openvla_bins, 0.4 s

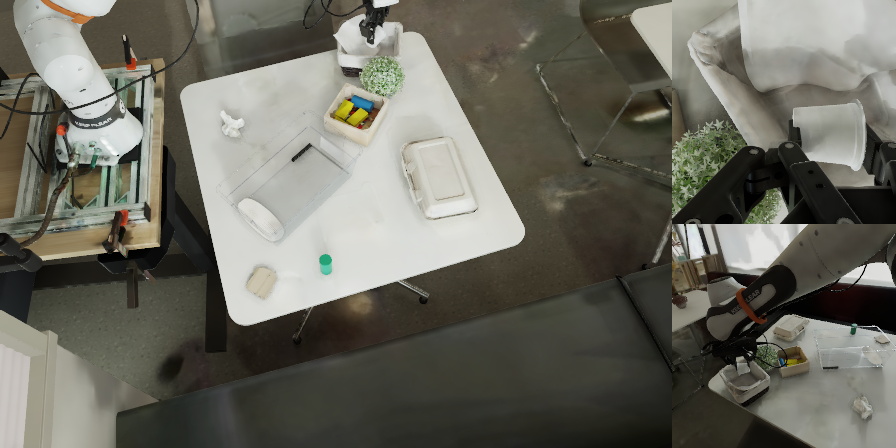R 108 -531 1487, 3 45 89, 52 -77 37, 43. Camera 1200, -2 -45 -89

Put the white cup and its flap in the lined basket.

132 135 147 128 128 128 12
